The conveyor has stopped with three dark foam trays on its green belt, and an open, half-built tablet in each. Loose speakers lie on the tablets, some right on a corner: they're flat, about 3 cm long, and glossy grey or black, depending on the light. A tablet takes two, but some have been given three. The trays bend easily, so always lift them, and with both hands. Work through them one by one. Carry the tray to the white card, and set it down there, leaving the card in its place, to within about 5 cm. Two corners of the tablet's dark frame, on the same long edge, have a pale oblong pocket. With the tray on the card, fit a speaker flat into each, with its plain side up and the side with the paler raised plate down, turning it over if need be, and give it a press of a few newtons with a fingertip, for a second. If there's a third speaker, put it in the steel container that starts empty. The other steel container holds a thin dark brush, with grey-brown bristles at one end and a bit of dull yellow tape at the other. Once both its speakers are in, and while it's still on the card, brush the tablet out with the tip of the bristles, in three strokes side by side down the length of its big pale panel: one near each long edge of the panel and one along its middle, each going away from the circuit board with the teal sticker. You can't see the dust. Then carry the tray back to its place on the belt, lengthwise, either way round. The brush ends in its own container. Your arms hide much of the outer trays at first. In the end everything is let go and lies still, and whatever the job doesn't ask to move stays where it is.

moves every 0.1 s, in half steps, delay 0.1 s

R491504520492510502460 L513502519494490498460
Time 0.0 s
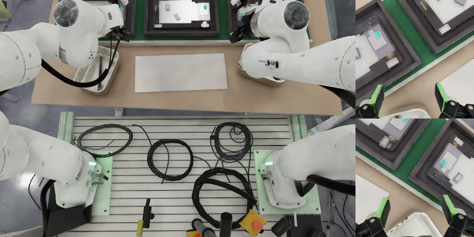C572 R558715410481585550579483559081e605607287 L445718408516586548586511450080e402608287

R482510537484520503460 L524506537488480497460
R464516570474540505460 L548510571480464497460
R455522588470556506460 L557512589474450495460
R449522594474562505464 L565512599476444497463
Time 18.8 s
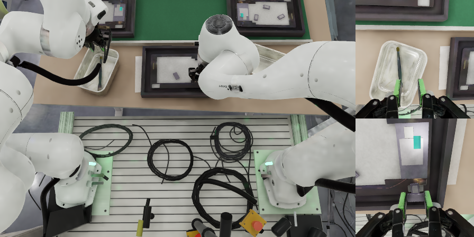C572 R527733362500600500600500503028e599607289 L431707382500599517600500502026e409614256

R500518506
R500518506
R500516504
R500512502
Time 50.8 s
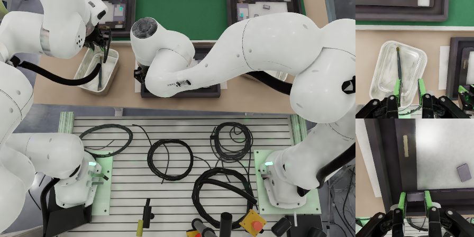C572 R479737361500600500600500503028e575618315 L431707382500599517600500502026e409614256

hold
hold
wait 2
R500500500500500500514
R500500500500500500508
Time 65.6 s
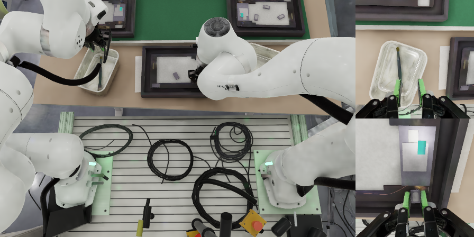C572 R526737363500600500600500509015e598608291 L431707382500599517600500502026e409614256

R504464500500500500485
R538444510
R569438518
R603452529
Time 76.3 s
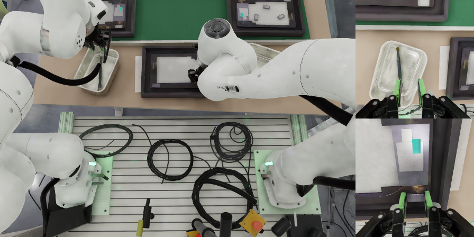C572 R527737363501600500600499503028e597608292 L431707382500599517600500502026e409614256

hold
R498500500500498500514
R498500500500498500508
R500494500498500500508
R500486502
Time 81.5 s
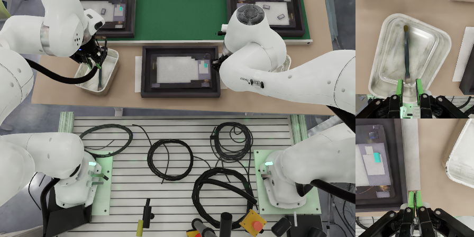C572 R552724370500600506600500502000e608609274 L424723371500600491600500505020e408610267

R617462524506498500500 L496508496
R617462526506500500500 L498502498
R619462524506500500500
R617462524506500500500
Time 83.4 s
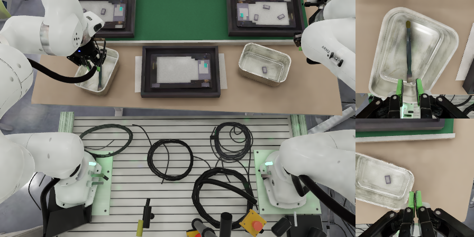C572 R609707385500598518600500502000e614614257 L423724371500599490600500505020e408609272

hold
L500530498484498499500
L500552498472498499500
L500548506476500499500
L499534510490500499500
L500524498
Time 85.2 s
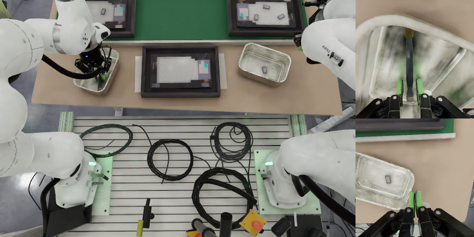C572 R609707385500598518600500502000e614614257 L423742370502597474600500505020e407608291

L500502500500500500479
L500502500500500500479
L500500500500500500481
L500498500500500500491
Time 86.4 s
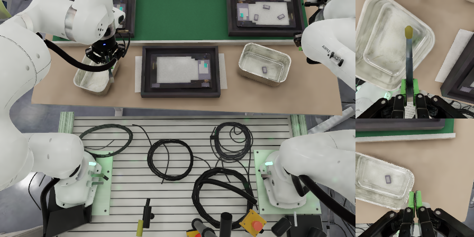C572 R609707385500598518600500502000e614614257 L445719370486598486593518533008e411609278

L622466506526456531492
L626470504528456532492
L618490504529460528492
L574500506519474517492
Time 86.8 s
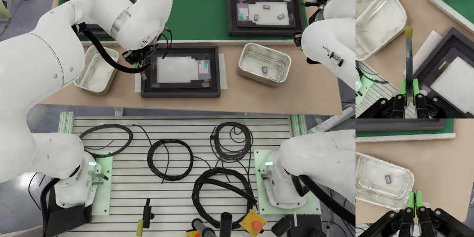C572 R609707385500598518600500502000e614614257 L470713371467595499572525564008e416609287

L570508506519476515492
L546502504515480511492
L582504500521478515492
L552506505517480511492
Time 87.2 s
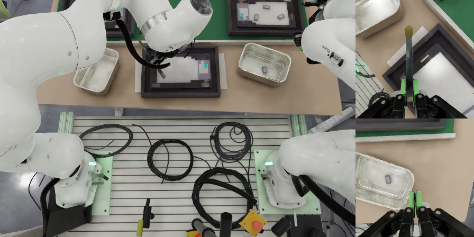C572 R609707385500598518600500502000e614614257 L483715372459591506559521578008e419612304

L584510504525474515492
L554506503519480511492
L582508502527478515492
L596512507539466516492
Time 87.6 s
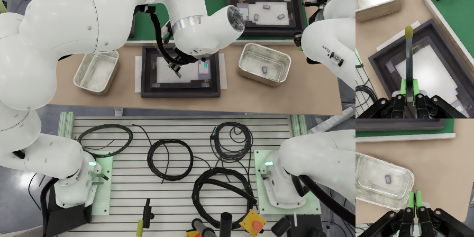C572 R609707385500598518600500502000e614614257 L497717372451586513543511589008e428621321

L590522501529476516492
L554536499514488509492
L505520516504494500492
L498512508
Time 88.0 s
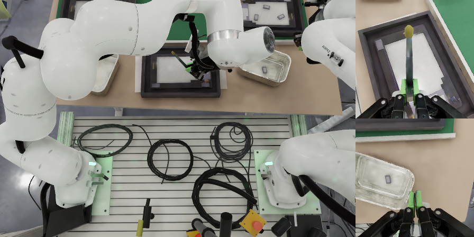C572 R609707385500598518600500502000e614614257 L509723374443580519531500595008e440631329

L500510492e509496486
L500506498e507496486
hold
L498496500
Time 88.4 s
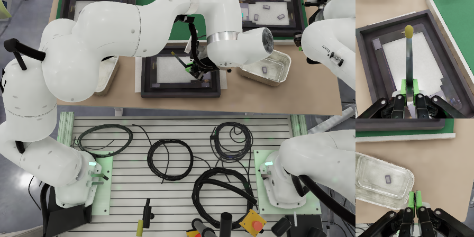C572 R609707385500598518600500502000e614614257 L510724373443580520532500595008e441631328

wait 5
L500506500
L500512500
L500514500
L502512502
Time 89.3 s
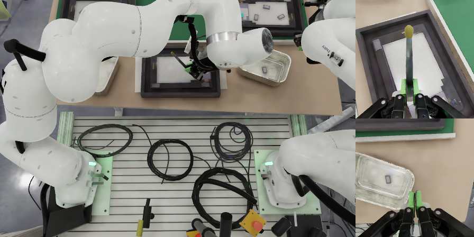C572 R609707385500598518600500502000e614614257 L509725372442579519532501595008e441631327

L490506501
L480506499e489480479
L462504498e477466471
L450502495
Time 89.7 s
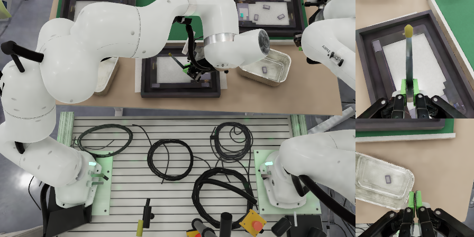C572 R609707385500598518600500502000e614614257 L506726372442579519532500595008e439628326

L446504495
L448506499
L450504497
L448504497
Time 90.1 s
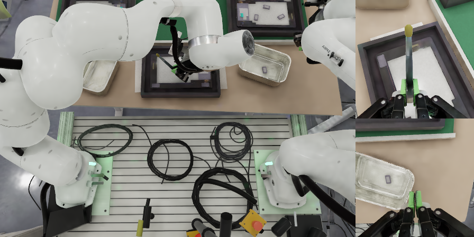C572 R609707385500598518600500502000e614614257 L495726372442579519532500595008e433622320

L448504497
L448504497e474472459
L448504495e476474457
L448502495
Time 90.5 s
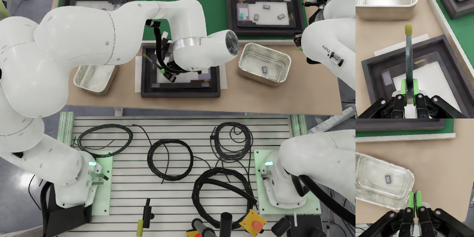C572 R609707385500598518600500502000e614614257 L484727372442579519532500595008e427617314

L450504497
L452504502
L464502500
L472498497
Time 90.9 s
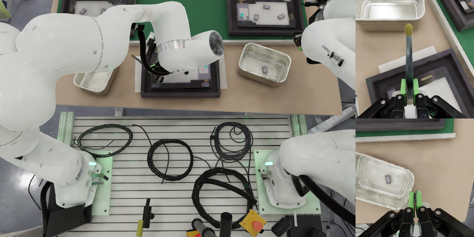C572 R609707385500598518600500502000e614614257 L474727372442579519532500595008e423613308

L502488502
L524480509
L569484524
L598494533
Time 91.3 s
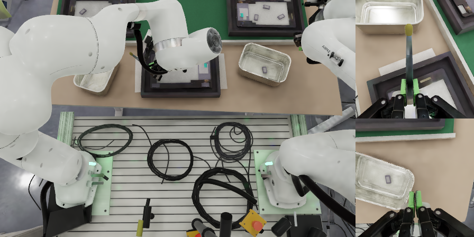C572 R609707385500598518600500502000e614614257 L478723373443580520532500595008e425615310

L614504540
L610502540
L595496531
L579498524
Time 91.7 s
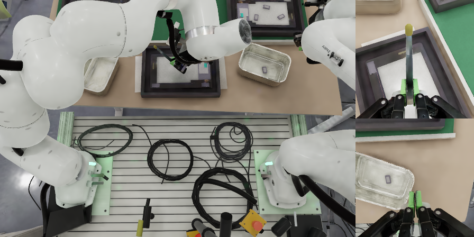C572 R609707385500598518600500502000e614614257 L501724381443580519532500595008e436625323

L549508515
L530510508e530522502
L512506503e514506493
L506500500
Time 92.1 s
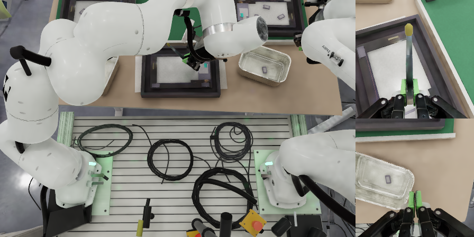C572 R609707385500598518600500502000e614614257 L508725382442579519532500595008e443631326

hold
hold
hold
hold
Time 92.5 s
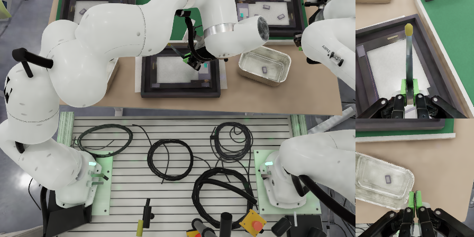C572 R609707385500598518600500502000e614614257 L508726382443580519532500595008e444632326

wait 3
L502506498
L502512498
L502514500
L500512502
L490506501
L478508503
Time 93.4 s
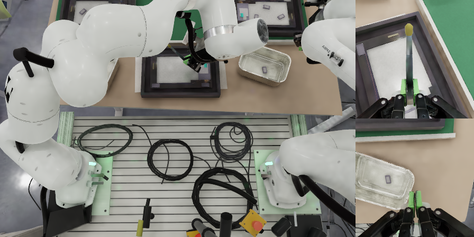C572 R609707385500598518600500502000e614614257 L508727382443580519532500595008e443631326

L458508502
L448506499
L446502495
L448502497e471466470
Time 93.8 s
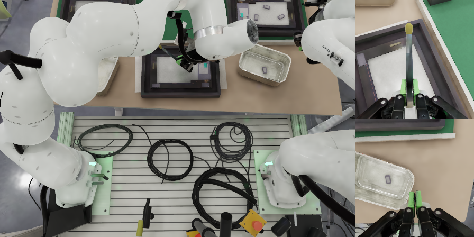C572 R609707385500598518600500502000e614614257 L498728382442579519532500595008e438626323

L448502499e474470469
L448502497
L448502497
L448502499
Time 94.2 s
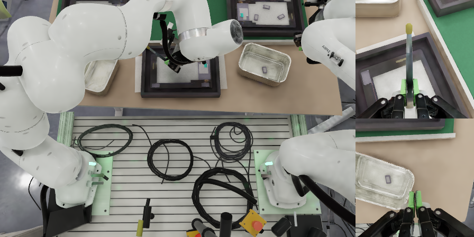C572 R609707385500598518600500502000e614614257 L488728382442579519532500595008e432621318

L448502499
L448502497
L450502497
L450502499
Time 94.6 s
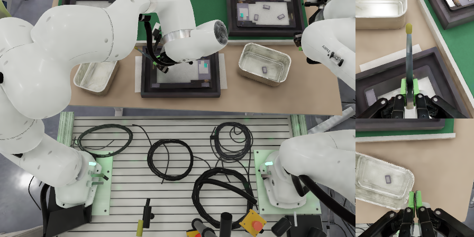C572 R609707385500598518600500502000e614614257 L477728382442579519532500595008e427617314

L462500500
L472496501
L502486504
L524478507
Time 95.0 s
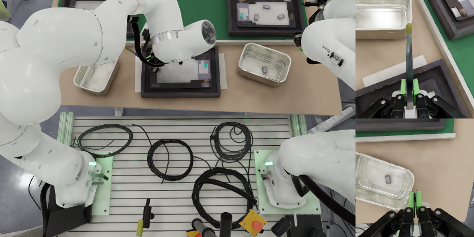C572 R609707385500598518600500502000e614614257 L471728382443580520532500595008e425615312

L569482518
L599492525
L617502532
L612500534
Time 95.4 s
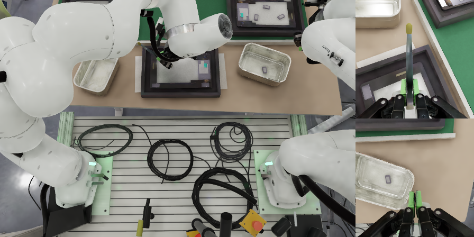C572 R609707385500598518600500502000e614614257 L489726386443580519532500595008e432621318

L595496527
L579498520
L549506513
L530506508
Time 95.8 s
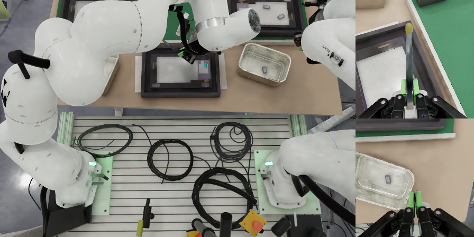C572 R609707385500598518600500502000e614614257 L506727390443580519532500595008e443631326

L510502503e514506495
hold
hold
hold
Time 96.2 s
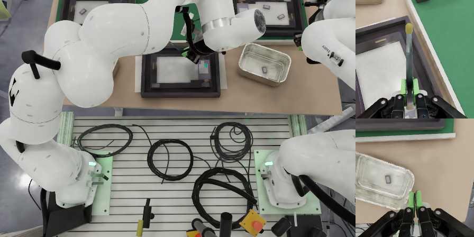C572 R609707385500598518600500502000e614614257 L507727390443580520532500595008e445633326

hold
hold
hold
hold
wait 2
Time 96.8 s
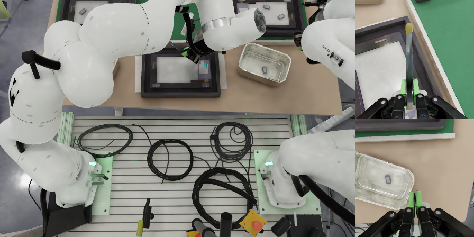C572 R609707385500598518600500502000e614614257 L507727390443580519532500595008e446633326

L500506500
L500510500
L498512500
L498508500
L488504503
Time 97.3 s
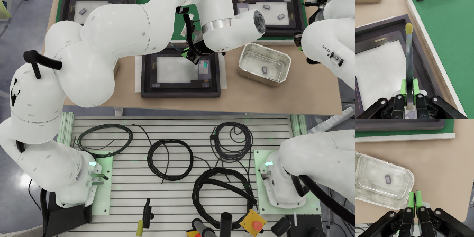C572 R609707385500598518600500502000e614614257 L507729390442580519532501595008e445633326

L480504507
L461504510
L453502512
L446502505
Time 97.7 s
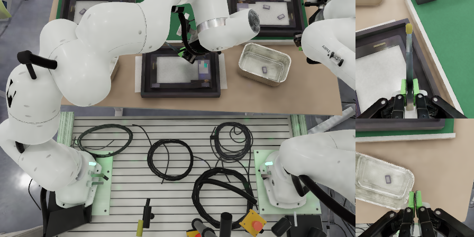C572 R609707385500598518600500502000e614614257 L501729392442579519532500595008e442631326

L446502501
L446502495
L448502497
L448502497
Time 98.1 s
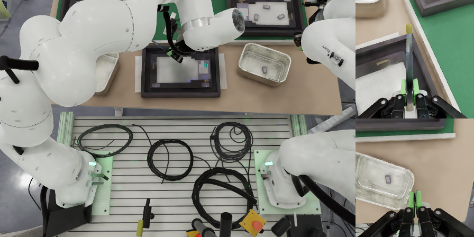C572 R609707385500598518600500502000e614614257 L490729392442579519532500595008e436625323

L448502497
L446502497
L446502497
L446504497
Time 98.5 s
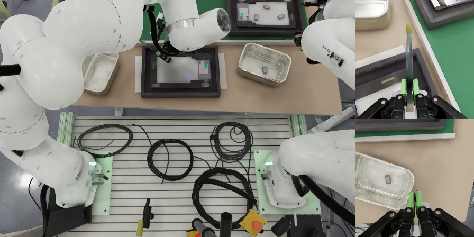C572 R609707385500598518600500502000e614614257 L479729392442579519532500595008e430620319

L448504497
L458502498
L466500496
L482492497
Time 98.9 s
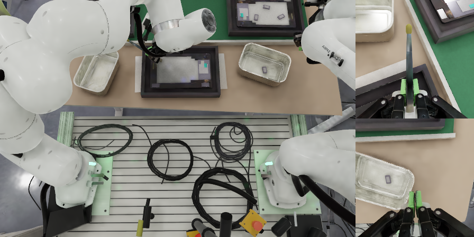C572 R609707385500598518600500502000e614614257 L471730392442579519532500595008e426617316

L490484497
L496482500
L496486498
L498496498
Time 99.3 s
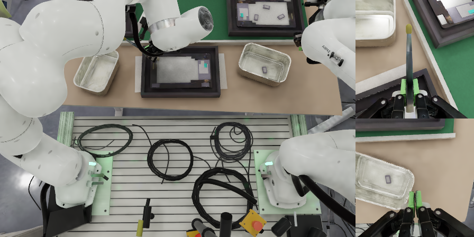C572 R609707385500598518600500502000e614614257 L470727392443580519532500595008e425616314

hold
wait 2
L492480496498500500492
L488462493498502498492
L457450480483526489492
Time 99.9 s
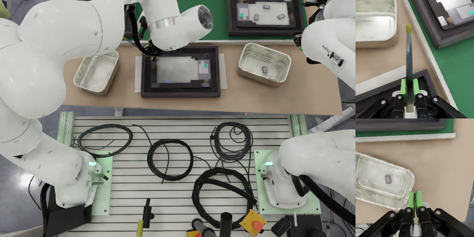C572 R609707385500598518600500502000e614614257 L469723392443580519532501595008e421614309

L428456464465548482492
L402464457461556474492
L408466459467554476492
L449486471481534485492
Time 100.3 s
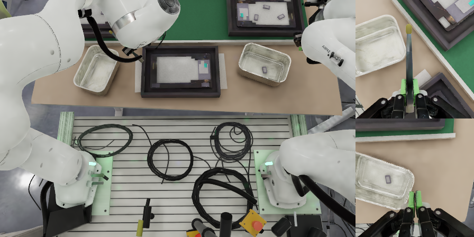C572 R609707385500598518600500502000e614614257 L452714384462591515566516573008e409608290

L445502471483536483492
L434514467477554481492
L402528455477562471492
L404536451481564471492
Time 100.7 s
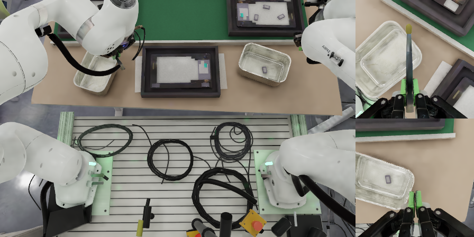C572 R609707385500598518600500502000e614614257 L438716377480597511589514543008e397609275

L422556458483564471492
L428560466487560473492
L457580480495534484492
L485600489500508494492
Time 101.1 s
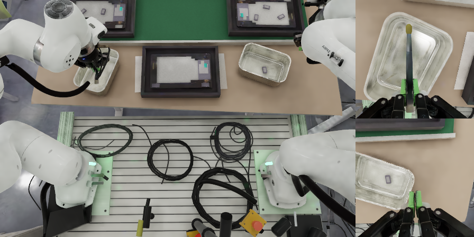C572 R609707385500598518600500502000e614614257 L423728370501600506600499505008e387611268

L504584502
L502554506
L498518504
L498512500
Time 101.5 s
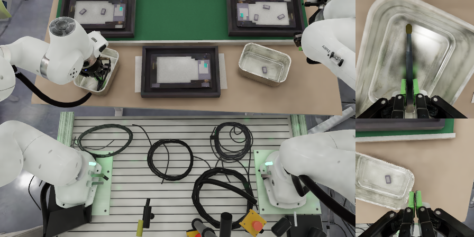C572 R609707385500598518600500502000e614614257 L423741370500600506600500505008e389609275

L500510500
L500506500
hold
hold
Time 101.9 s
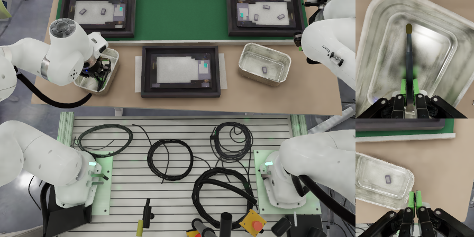C572 R609707385500598518600500502000e614614257 L423742370500600506600500505008e389609276

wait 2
R474506497502500500524 L498498498500500500516
R450512495502500500524 L498492498500500500516
R408524491506500500521 L500450498500500500516
R388528490508500502513 L500408500500500500508
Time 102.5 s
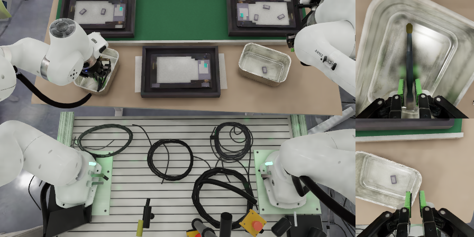C572 R599709384500598519600499502019e614614257 L423739370500600506600500505024e388610273

R372534487510500501505 L528400503504502500500
R374534488508500500500 L554428505510502501500
R374534490508500500500 L598474511518502501500
R372534491508500502500 L615492518524502501500
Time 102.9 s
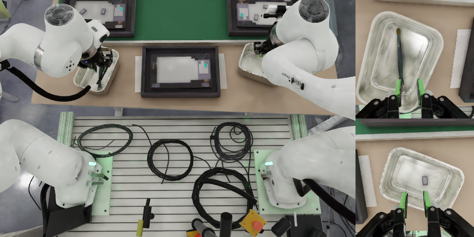C572 R573716382500597526600500503025e611613261 L434723372500599514600499504024e385612266

R376534492508500500500 L625504520526502501500
R378534492508500500500 L621504522526502503500
R396536495 L599510521516502503500
R416538496 L581522516508500502500
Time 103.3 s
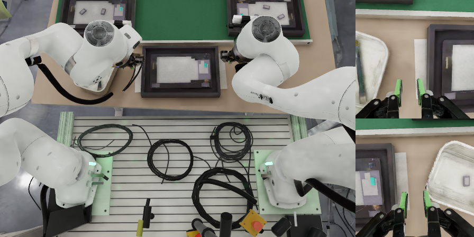C572 R547723379499595531600500503025e605609270 L459725375500595530600500501024e394609274

R448530501 L551524515e550492541
R464520502 L536516510
R488508501 L512502505
L504498502
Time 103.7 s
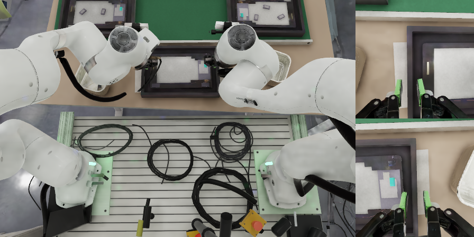C572 R539728379499595530600500503025e600608278 L467729377499595531600500501024e401608280

hold
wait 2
R502514502 L498512500
R502524502 L498524500
R500530500 L500530500
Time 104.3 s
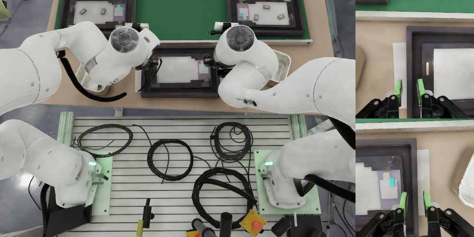C572 R539730379499595531600500503025e599608279 L466731377499595531600501502024e402608282

R498524502 L502524502
R498516500 L500516502
R500516500 L498514500
R500516500 L498514500
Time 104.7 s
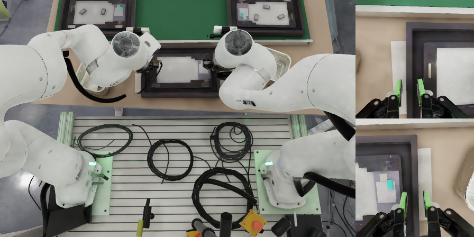C572 R539734379499595531600500503025e597608282 L466735377499595531600501502024e405608285

R500516500 L500514500
R500516500 L500514502
R500510500 L500510502
R500504500
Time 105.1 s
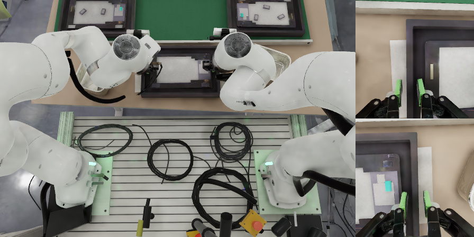C572 R539737379499595531600500503025e596608284 L466738377499595531600500502024e406608287

hold
hold
hold
R500500500500500500476 L500498500500500500476
R500500500500500500476 L500498500500500500476
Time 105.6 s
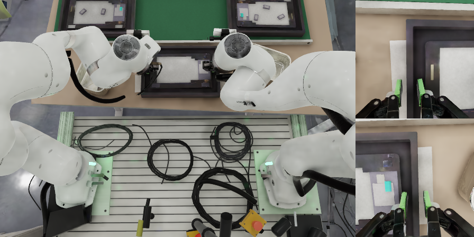C572 R539737379499595531600500503021e596608285 L466738377499595531600500502022e406608287

R500498500500500500479 L500496500500500500478
R500498500500500500488 L500496498500500500487
R500482500500500500489 L500482498500500500488
R500466500500500500489 L500466498500500500488
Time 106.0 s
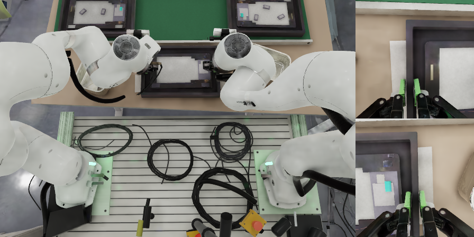C572 R539736379499595531600500503011e597608283 L466737377499595531600500502012e405608285

R500440502500500500489 L500440500500500500488
R500426502 L500426502
R500424534 L500424534
R501430564 L501430564
